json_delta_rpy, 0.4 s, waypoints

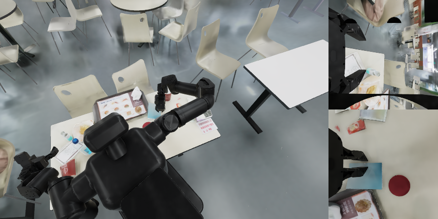R 289 -427 16, 1 0 -100, 66 75 1, 23. L 481 358 109, 79 -17 -59, -23 -97 -2, 108. Camera -237 -17 1055, 41 -35 -84, -65 -76 0

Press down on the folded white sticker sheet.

{"right": {"position": {"x": 0.0, "y": 0.0, "z": 2.0}, "rotation": {"roll": -0.5, "pitch": -0.6, "yaw": 0.0}, "grip": 0.00}}
